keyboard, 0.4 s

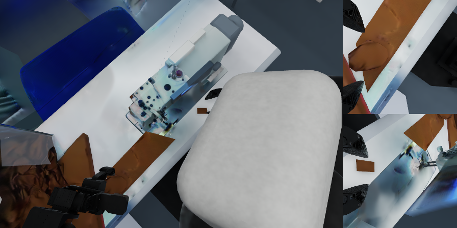R 151 829 217, -72 69 -5, -7 0 100, 53. L -221 792 -105, 13 99 -3, -19 0 -98, 92. Camera 872, 0 98 21, 100 0 0

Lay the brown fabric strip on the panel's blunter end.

R> a4 f3 s4 x2
